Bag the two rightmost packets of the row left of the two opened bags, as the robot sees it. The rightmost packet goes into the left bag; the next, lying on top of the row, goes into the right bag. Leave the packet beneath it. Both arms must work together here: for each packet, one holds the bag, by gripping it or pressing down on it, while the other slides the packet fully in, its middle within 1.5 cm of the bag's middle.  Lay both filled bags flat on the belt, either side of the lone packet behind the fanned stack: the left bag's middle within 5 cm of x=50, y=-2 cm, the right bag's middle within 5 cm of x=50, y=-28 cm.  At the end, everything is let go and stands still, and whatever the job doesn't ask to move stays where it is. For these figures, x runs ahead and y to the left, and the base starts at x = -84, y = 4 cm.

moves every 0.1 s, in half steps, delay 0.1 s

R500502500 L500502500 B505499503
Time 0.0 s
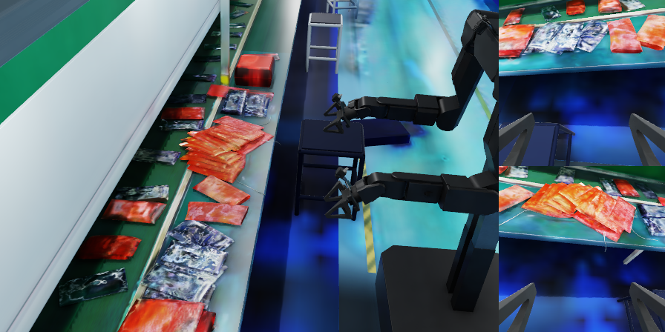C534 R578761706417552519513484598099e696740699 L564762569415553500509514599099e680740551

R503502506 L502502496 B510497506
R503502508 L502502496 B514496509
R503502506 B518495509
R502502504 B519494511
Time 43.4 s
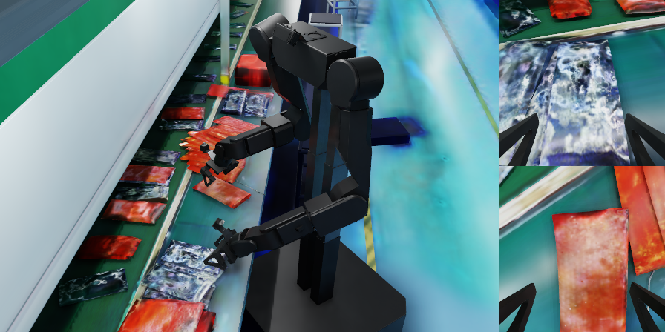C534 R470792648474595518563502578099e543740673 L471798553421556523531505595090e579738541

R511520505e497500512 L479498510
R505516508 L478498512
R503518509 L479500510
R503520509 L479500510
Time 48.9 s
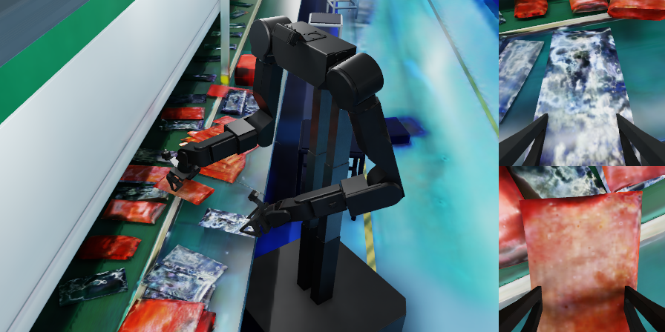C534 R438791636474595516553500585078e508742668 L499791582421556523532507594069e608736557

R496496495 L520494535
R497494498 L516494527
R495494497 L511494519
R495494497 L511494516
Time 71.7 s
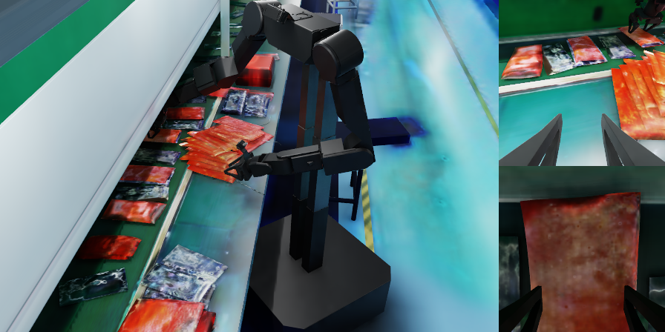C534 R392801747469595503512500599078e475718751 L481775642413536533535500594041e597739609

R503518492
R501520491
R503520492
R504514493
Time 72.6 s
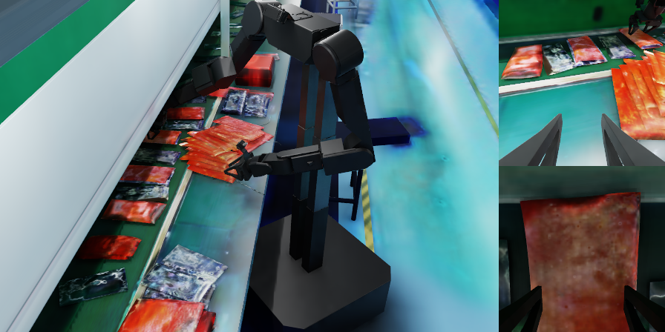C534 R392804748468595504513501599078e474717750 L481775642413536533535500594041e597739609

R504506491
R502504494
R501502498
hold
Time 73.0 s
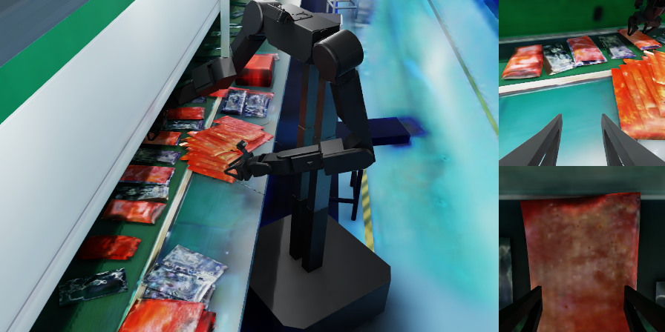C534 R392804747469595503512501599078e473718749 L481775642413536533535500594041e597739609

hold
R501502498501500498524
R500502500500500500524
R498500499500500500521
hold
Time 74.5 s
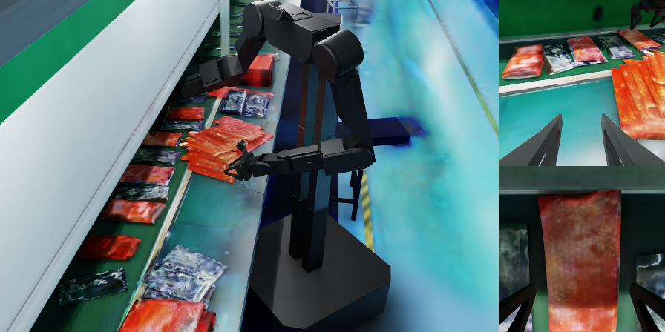C534 R399790746472596505514499599099e483717757 L481775642413536533535500594041e597739609

R515442488497496508500
R505464492497496505500
R499480497
R497488501
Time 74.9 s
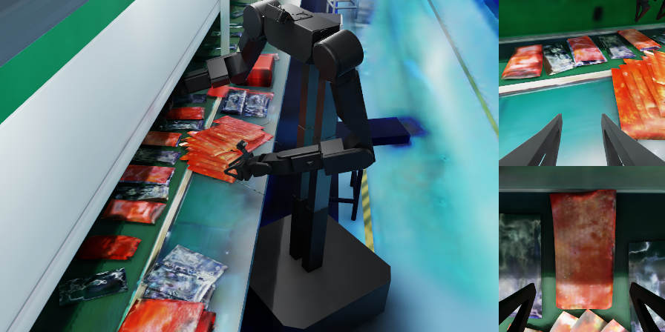C534 R402784745470595504512500599099e488717761 L481775642413536533535500594041e597739609

R496488502
R497488501
R496488502
R498492503
hold
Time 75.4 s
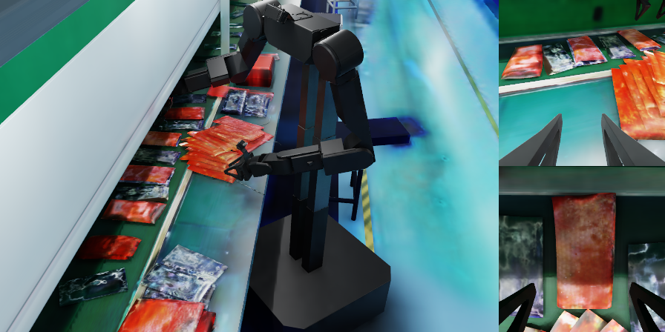C534 R401783745470595503512500599099e488716761 L481775642413536533535500594041e597739609

hold
hold
hold
hold
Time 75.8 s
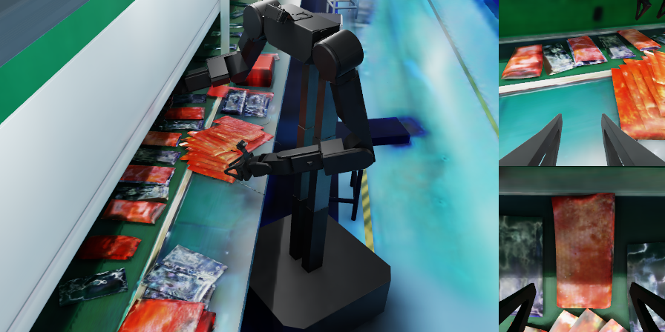C534 R401783745470595503512500599099e488716762 L481775642413536533535500594041e597739609

hold
hold
hold
hold
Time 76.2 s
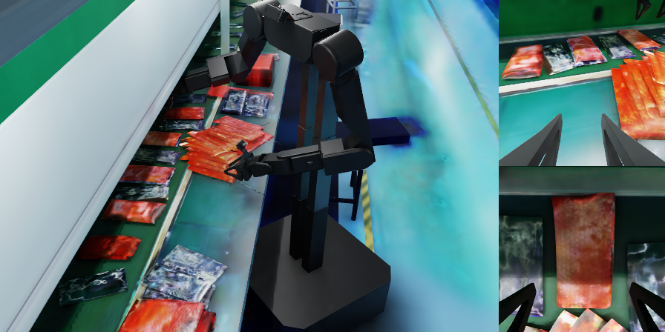C534 R401783745470595503512500599099e488716762 L481775642413536533535500594041e597739609

hold
hold
hold
hold
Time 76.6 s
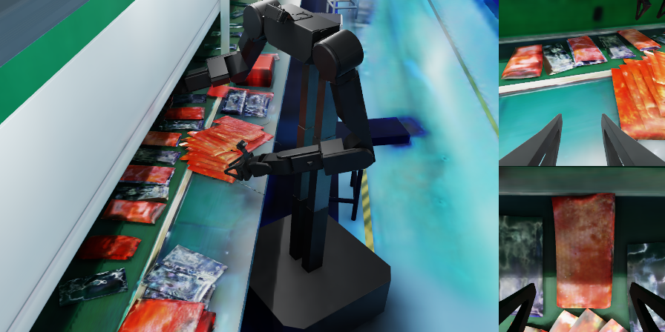C534 R401783745470595503512500599099e488716762 L481775642413536533535500594041e597739609

hold
hold
hold
hold
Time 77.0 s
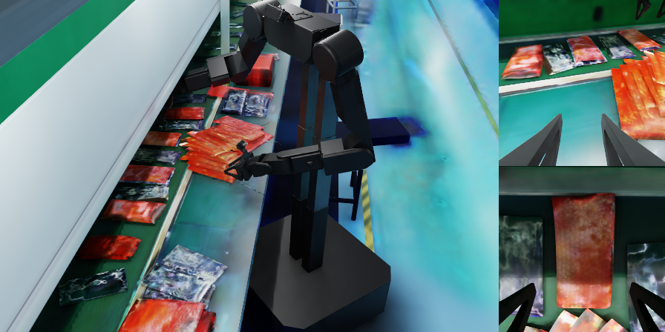C534 R401783745470595503512500599099e488716762 L481775642413536533535500594041e597739609

done
